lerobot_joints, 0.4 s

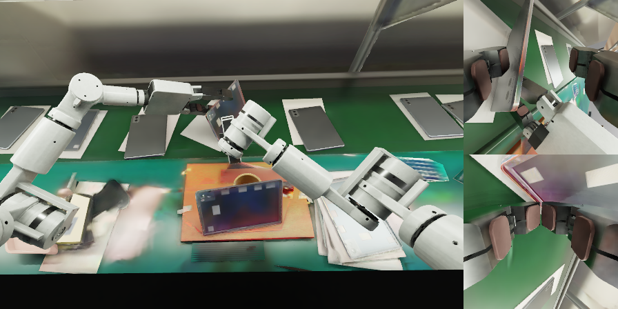R joints 152 -105 -142 -57 4 80 -46, 709 -1 17, 72 -1 -69, 69 13 71, 14. L joints -124 -80 120 -84 -64 56 -23, 734 38 170, 39 -82 -43, -26 -54 80, 102. Torso joints 254. Base. Head 0 54. Camera 63 -1 747, 59 0 -81, -1 -100 -1
{"right_j1.pos": 152.1, "right_j2.pos": -105.3, "right_j3.pos": -142.4, "right_j4.pos": -57.4, "right_j5.pos": 3.6, "right_j6.pos": 79.6, "right_j7.pos": -46.4, "right_grip.pos": 14, "left_j1.pos": -123.5, "left_j2.pos": -80.0, "left_j3.pos": 119.8, "left_j4.pos": -84.5, "left_j5.pos": -64.0, "left_j6.pos": 55.6, "left_j7.pos": -23.1, "left_grip.pos": 100, "t1.pos": 253.6, "forward.pos": 0.0, "left.pos": 0.0, "turn_left.pos": 0.0, "pan.pos": 0.0, "tilt.pos": 54.3}

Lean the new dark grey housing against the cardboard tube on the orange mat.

{"right_j1.pos": 151.7, "right_j2.pos": -105.4, "right_j3.pos": -141.7, "right_j4.pos": -57.4, "right_j5.pos": 2.8, "right_j6.pos": 79.4, "right_j7.pos": -47.0, "right_grip.pos": 13, "left_j1.pos": -123.1, "left_j2.pos": -79.9, "left_j3.pos": 125.7, "left_j4.pos": -89.4, "left_j5.pos": -51.8, "left_j6.pos": 55.1, "left_j7.pos": -29.1, "left_grip.pos": 68, "t1.pos": 253.6, "forward.pos": -0.1, "left.pos": 0.0, "turn_left.pos": 0.0, "pan.pos": 0.0, "tilt.pos": 54.3}
